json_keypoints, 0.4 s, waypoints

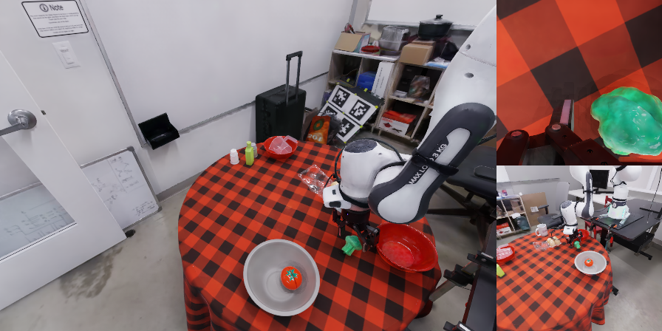R 443 -48 28, -20 0 -98, -96 18 20, 79. Camera 365 443 674, 58 -51 -63, -69 -73 -5
{"arm": {"points": [467.4, -47.6, 145.5, 491.1, -56.4, 18.2, 395.9, -38.9, 37.6]}}

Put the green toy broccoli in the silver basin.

{"arm": {"points": [465.8, -47.8, 148.4, 470.3, -52.4, 25.1, 414.2, -42.1, 36.4]}}
